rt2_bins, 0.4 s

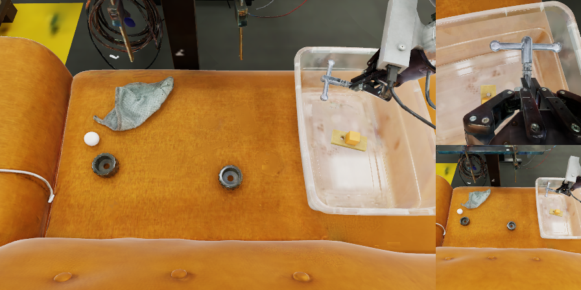R 339 408 162, -28 -32 -90, -94 30 18, 10. Camera 730 95 657, -44 0 -90, 1 100 0

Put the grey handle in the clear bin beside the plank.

0 128 129 128 128 128 128 255
